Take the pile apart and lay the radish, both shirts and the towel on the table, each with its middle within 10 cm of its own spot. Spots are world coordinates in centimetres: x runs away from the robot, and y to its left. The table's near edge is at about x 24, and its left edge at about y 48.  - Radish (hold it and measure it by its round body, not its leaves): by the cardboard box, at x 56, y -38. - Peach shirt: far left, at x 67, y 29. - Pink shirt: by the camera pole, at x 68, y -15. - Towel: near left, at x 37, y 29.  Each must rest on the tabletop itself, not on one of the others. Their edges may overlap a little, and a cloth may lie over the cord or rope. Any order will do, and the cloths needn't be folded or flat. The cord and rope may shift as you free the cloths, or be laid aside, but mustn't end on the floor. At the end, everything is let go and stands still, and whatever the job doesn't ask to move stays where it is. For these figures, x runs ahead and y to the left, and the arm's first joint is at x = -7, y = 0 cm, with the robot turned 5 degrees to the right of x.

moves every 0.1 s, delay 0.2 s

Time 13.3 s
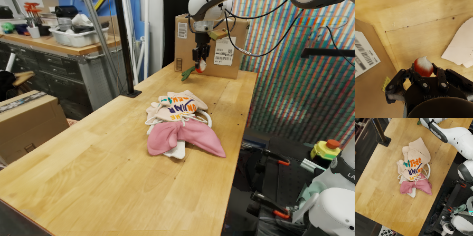C536 R534584478499600497434497425053e590492374

R495527509503502499490
R496523508503502499490
R496518507503502500490
R496516506503502500490
R497516505502502500490
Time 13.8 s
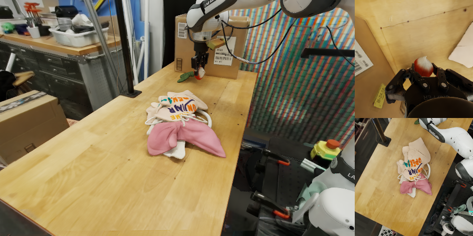C536 R534592479500600498434498425053e588496376

R497516504
R498517504
R498518505
R497515504
R497512504503501499531
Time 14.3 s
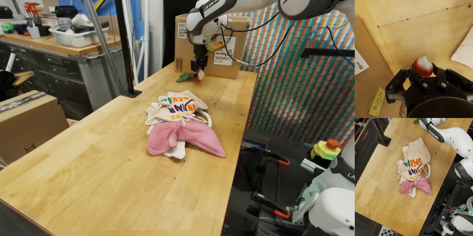C536 R533595479500600497434498425053e587497377

R497509504503501500531
R497508503503501500531
R498507503502501499524
R498508502502501499515
R499507501502501499507
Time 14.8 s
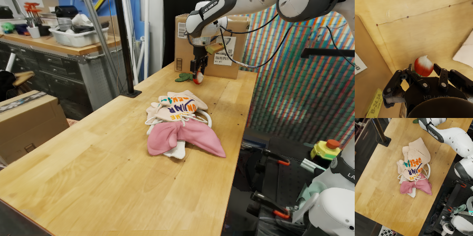C536 R533597480499600498434498425073e587498378

R499506501
R500503500
hold
hold
R502498501
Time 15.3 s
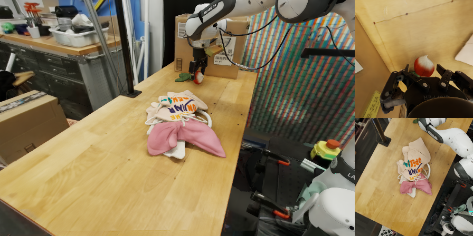C536 R532599480499600499433499426085e587499378

R503498501
R503498501
R503499501
R502499500
hold
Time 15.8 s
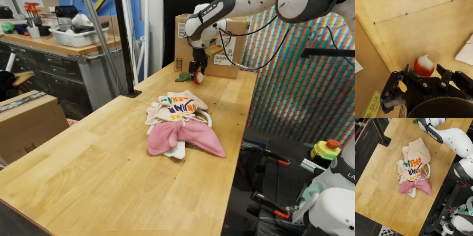C536 R532599480500600500433500426085e586499377

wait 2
R500491499
R500483500
R500466499
R500451498499502500500
R499437494498508500500
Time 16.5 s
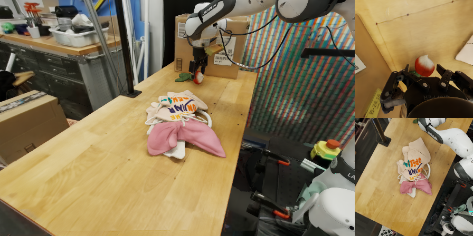C536 R533597481500600501433501426085e587498377

R498428492498513500500
R491442480498515500493
R484460468498515500493
R480477461498514499495
R479490455498513499500
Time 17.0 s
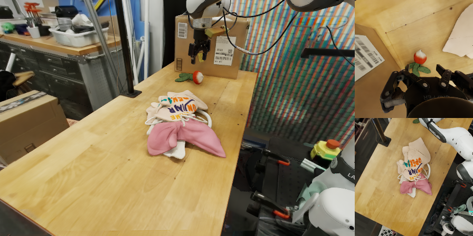C536 R531576479499600502424500435080e589492373

R481495452497512499500
R483496451498512499500
R483495452498512500500
R482494452499512500500
R482494453499512501500
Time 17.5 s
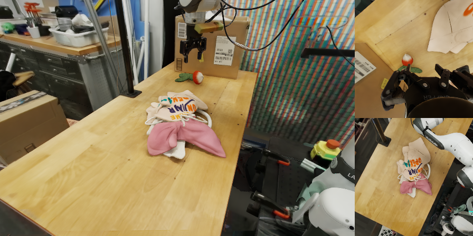C536 R522571465500600501415501448077e588486365

R481494453500512501500
R481494454500512501500
R481495455500512500500
R481496455500512500500
R481497455500513501500
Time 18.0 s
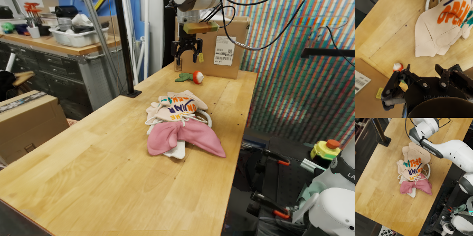C536 R513570448501600500408500462077e588481357

R481498456500512501500
R480499455500512501500
R480500455500512501500
R480501457500512501500
R487501469500509501500
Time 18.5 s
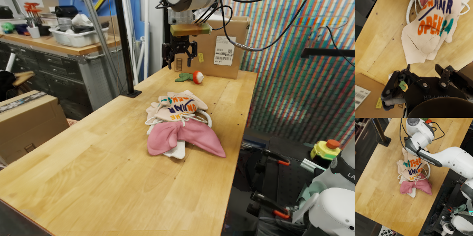C536 R504569432501600500403501477077e588478350

R489502473500507501500
R491502477500506501500
R491501478500506501500
R491501479499505501500
R492500481499504501500
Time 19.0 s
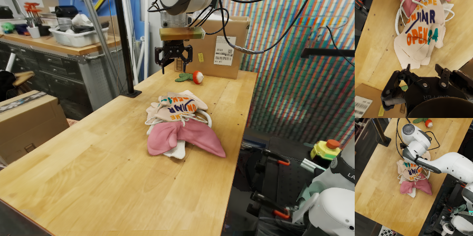C536 R499571421501600500401501488077e588476346

R494500486499503501500
R495499488500503501500
R495499488
R495499488500502501500
R495499487499502501500
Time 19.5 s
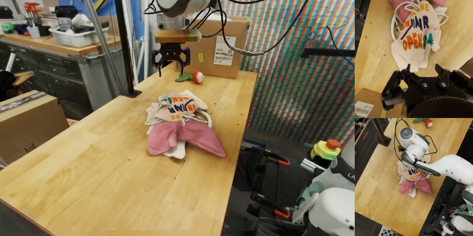C536 R496571416501600500400501494077e588476344

R495499488
R497499491
R498499493
R499498495
R499498495
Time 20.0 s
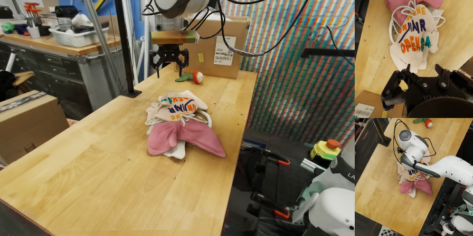C536 R495572413501600500400501496077e588476344

R499498495
R499498496
R500499497
hold
hold
hold
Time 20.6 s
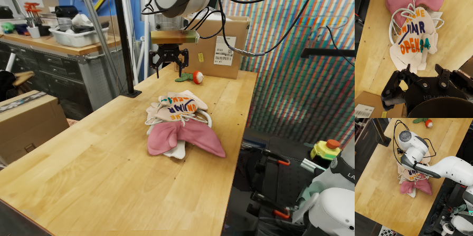C536 R494571412500600500400500496077e589475343

hold
hold
hold
hold
R499507500
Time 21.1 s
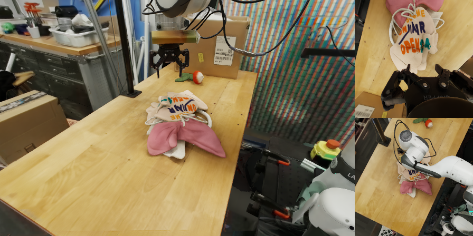C536 R495571412500600500400500496077e589475344

R499514500
R500528499
R500540498
R499535499
R498540500
R497542501
R497546501
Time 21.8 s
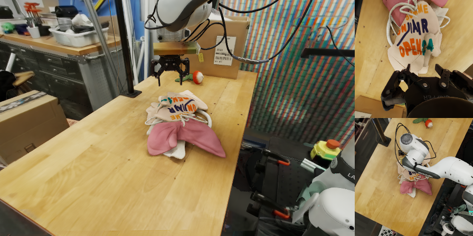C536 R496580411500600500400500495077e588476344

R497549501
R496542501
R496535502
R495521502499499500460
R495511502499499501460
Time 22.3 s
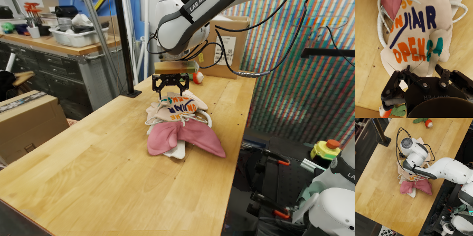C536 R496595411501600501400501496077e583479345

R495505502499499501460
R495503502499499501460
R496503501499499501460
R496503501499499501460
R496503501499499500460
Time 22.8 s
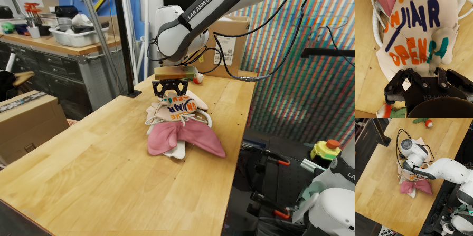C536 R496599411501600501400501496058e582481346

R497504501
R497503501
R497503502
R498503502
R497497505
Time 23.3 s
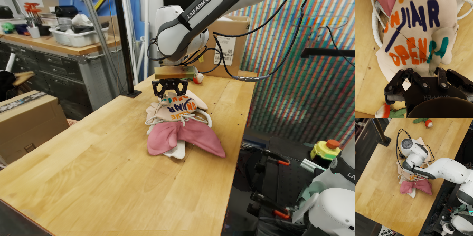C536 R495599411500600500400500495058e582481346

R498491508
R497480513
R497469518
R498457519
R499449518
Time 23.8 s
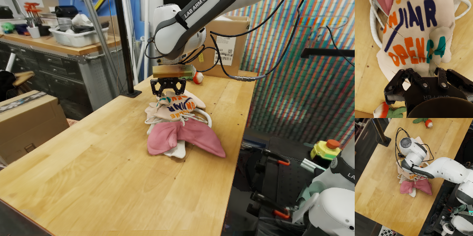C536 R493597413500600500400500495058e581482347

R501439513
R504430507
R506422502
R509417500
R511421500
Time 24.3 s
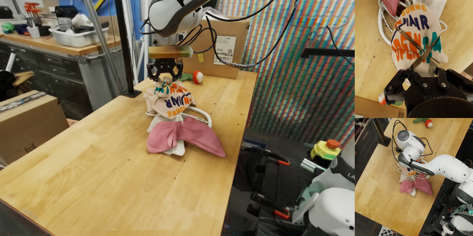C536 R490581418499600500400499495058e582481347

R513428501
R514443502
R514456504502501497490
R515472504502502497490
R515482505502502497490
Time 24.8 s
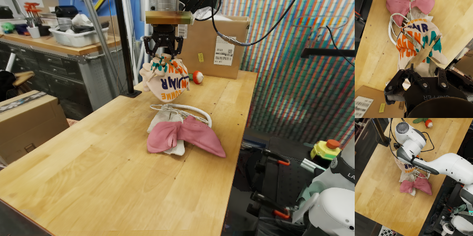C536 R489558417498600498400497494058e586478346

R515487505502502497490
R515489504502502497490
R515489504502502497490
R514489503502502497490
R513489503502502498490
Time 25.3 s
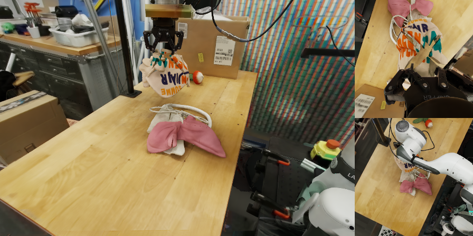C536 R489555417498600498400498494058e586477346

R509490501
R506494499
R503499498
R501503498
R500504498
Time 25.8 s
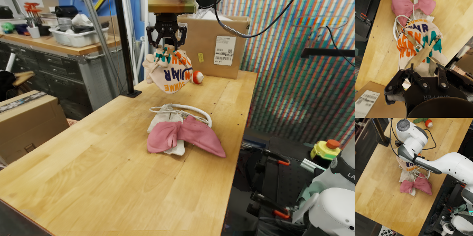C536 R493551418500600500400500495058e588476346

R500504498
R499502498
R498501499
R497499499
R498499500
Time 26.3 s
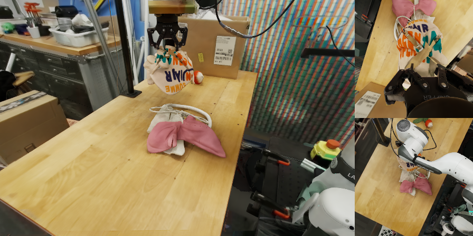C536 R493553418501600499400500496058e588476346

R498499501
R499500501
hold
hold
hold
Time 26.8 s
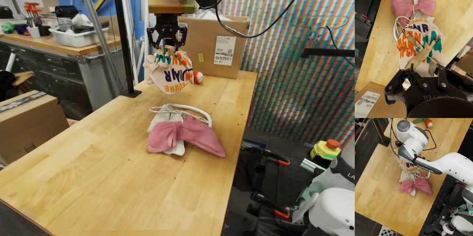C536 R493552418500600500400500496058e588476345

R494500494501498500490
R489500488501496500490
R479500477501492501490
R473500469501490502490
R474500470501490502490
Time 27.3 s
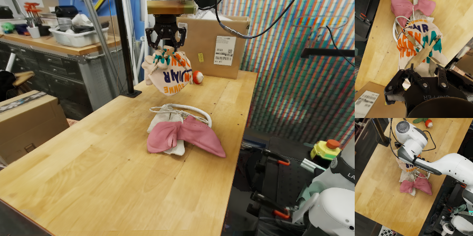C536 R491552416499600500400499494058e588476345

R474500469501489502490
R473500470501488502490
R472500468501487502490
R479500478501489501490
R478500478501489501490
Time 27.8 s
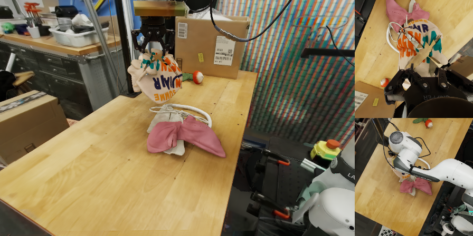C536 R480552403496600502402497482058e587476342

R476501477501488501490
R470501473501487502490
R475501481501489501490
R473502480501489501490
R470503480501488501490
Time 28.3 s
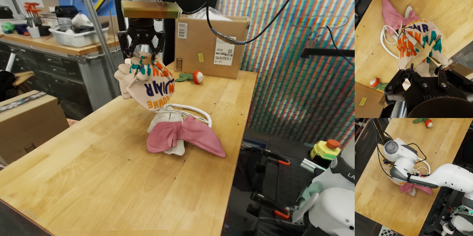C536 R472552391494600502405495470058e585476339

R464504476502487501490
R470504483502490501490
R468505481502489501490
R466505480501488501490
R463505476501487502490
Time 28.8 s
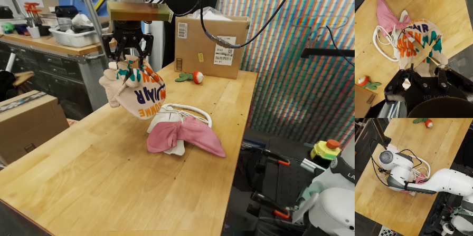C536 R464552379491600502409493459058e583477336

R469505484501490501490
R467506482502489501490
R465506480502488501490
R461506475502487502490
R468506482501490501490
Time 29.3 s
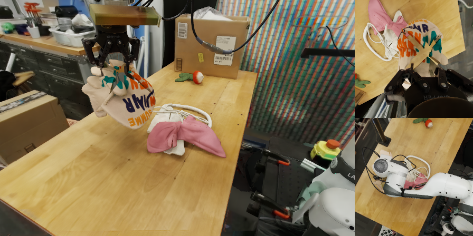C536 R456553369489599502414492449058e579480335

R467507482501489501490
R465507481502488501490
R461508476502487502490
R468507482502490501490
R467510480502489501490
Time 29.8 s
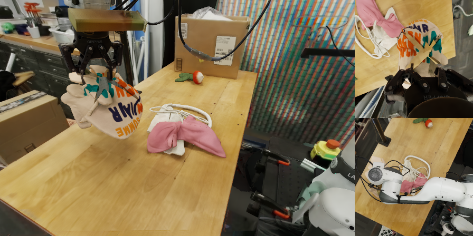C536 R446553358486599502422490439058e574484333

R465511479502488501490
R462513475502486502490
R469512482501489501490
R470520484501489501490
R470526485501489501490
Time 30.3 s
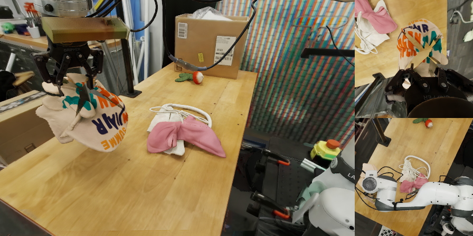C536 R437556347483599502430490429058e568490330

R470530485501488501490
R473539488501491501490
R476546491501494501490
R481544496501496500490
R486546500501497500490
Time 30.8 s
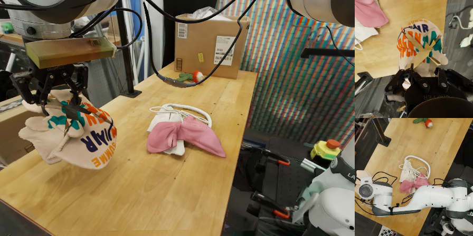C536 R430564339482598501438489422058e562497328

R490547503
R492543505
R495542505
R498538505
R499534505
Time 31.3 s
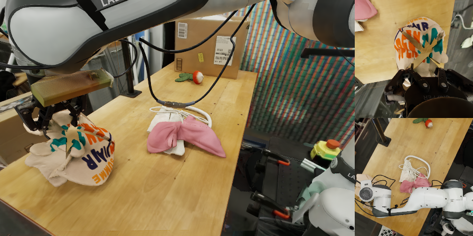C536 R426579337481598501439489421058e558503328

R500530505
R500526505
R499521505
R499518505
R499517505
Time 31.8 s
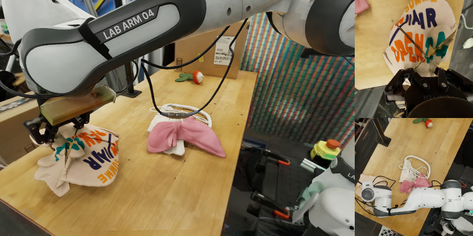C536 R426588337481598501439489421058e557505328

R499517505
R499518505
R499519505
R499516505500499499526
R499513505500499499526
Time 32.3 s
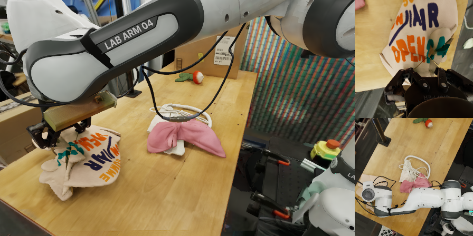C536 R426592337481598501439489421058e556506328

R499510505500499499526
R499509505500499499519
R499509505500499499511
R499508505
R498506505
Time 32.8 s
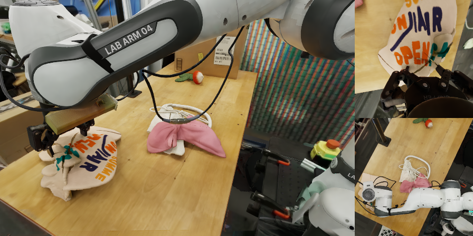C536 R426594337481598501439489421082e556507328

R497503504
R497500503
R497498500
R499498499
R500499498
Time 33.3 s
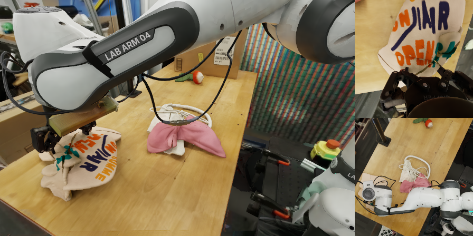C536 R426596338482598502440490421084e555508328

R501500498
R502500498
R502500498
R502500498
R502500498
R502500498
R502500499
hold
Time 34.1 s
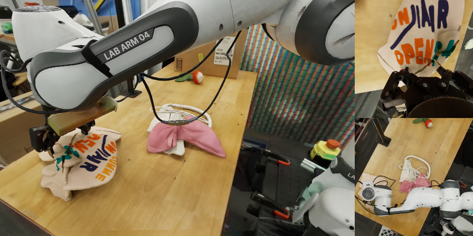C536 R425595338481598501440490421084e555508328

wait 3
R502491500
R503483500
R507464499500498500500
R511448499501496500500
R521438500501490498481
R531435502501484496481
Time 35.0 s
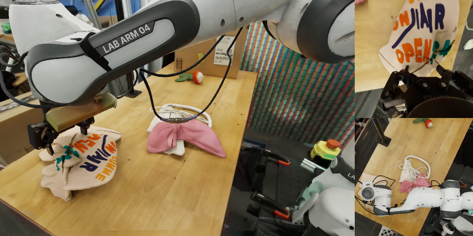C536 R425591338482598501441490420084e556507328

R542453506501482495483
R551474509501482496493
R558491511501483496500
R548501507500488497500
R548502506500488498500
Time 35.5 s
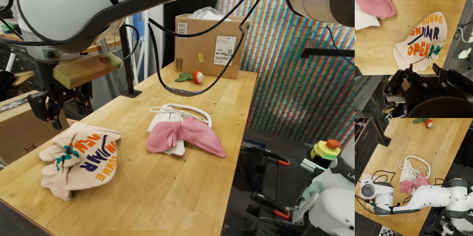C536 R434572340485599500456494410064e563495329

R549501506500487499500
R554500508501485499500
R544498506501489500500
R546497506501489500500
R548497506501487500500
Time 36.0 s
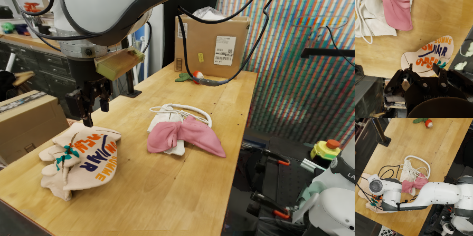C536 R449573345491600499471496404064e573485331

R553499507501485500500
R542499506501489501500
R544499506501489501500
R546499506501487501500
R551501507501485501500
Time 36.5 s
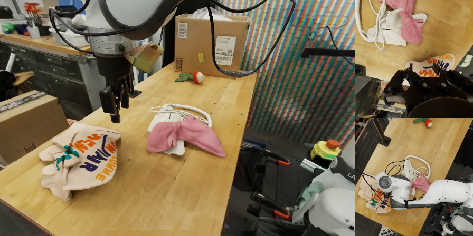C536 R464573349495600498485497401064e583477332

R541500505501489501500
R543500505501489501500
R545501505502487501500
R548503506502486501500
R540502505502489502500
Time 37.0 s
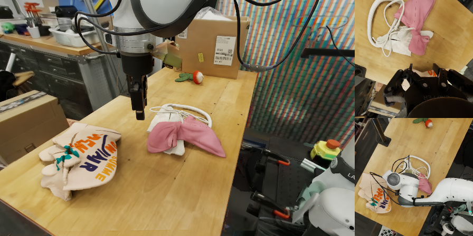C536 R478573353498600498500498400064e592471332

R537502505502490502500
R533502504502490502500
R531503504502490502500
R527502505502492502500
R523502505502493502500
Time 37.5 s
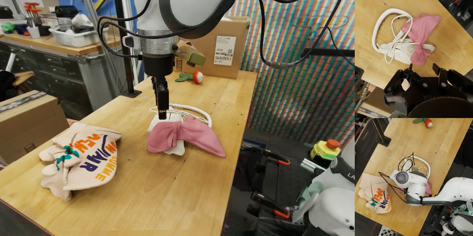C536 R491575355501600498513498401064e600467331

R518501504502495503500
R515501504502495503500
R513501503503496503500
R513500504503496503500
R512500504503496503500
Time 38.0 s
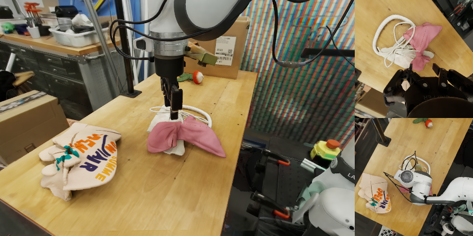C536 R498576356502600498521497402064e605466330

R513500505503496503500
R510500505503497503500
R507500505503498503500
R504499504503498503500
R503499504503499503500
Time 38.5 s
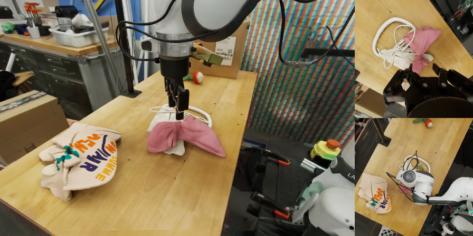C536 R501576356503600498524497403064e607465330

R503499504503499503500
R503499504503499503500
R503499503503499502500
R503499503
R502499502
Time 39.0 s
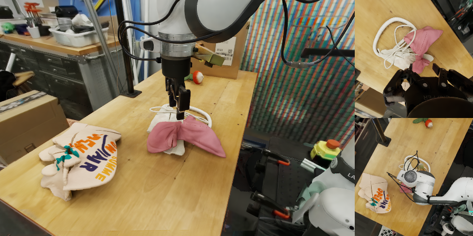C536 R501576357501600498524498403064e608465330

hold
hold
hold
R498501500
R498501500
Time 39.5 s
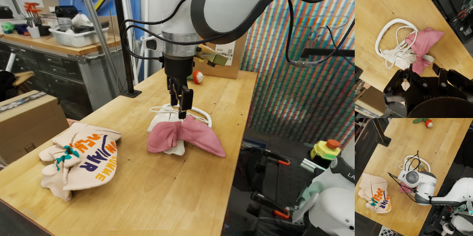C536 R502576357500600500525500403064e610464329

R498501500
R498501500
R498501500
R498501500
R499508501500502500500
R499515501500503500500
R499529501
R500541501
